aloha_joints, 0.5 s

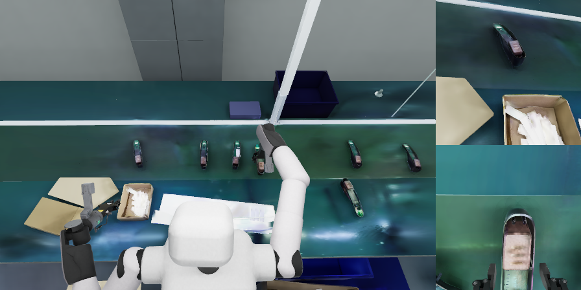R joints 90 19 -133 -32 -38 -68 13, 570 -278 60, 2 0 -100, 0 100 0, 54. L joints 43 32 -47 -119 -40 53 -31, 319 448 115, 70 -16 -69, -4 -98 20, 26. Camera -120 -10 1258, 55 -2 -83, -2 -100 2
[0.747, 0.553, -0.826, -2.069, -0.700, 0.921, -0.541, 0.36, 1.565, 0.340, -2.317, -0.556, -0.668, -1.190, 0.223, 0.76]

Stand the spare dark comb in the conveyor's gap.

[0.747, 0.553, -0.826, -2.069, -0.700, 0.921, -0.541, 0.37, 1.666, 0.442, -2.270, -0.757, -0.544, -1.165, 0.430, 0.76]
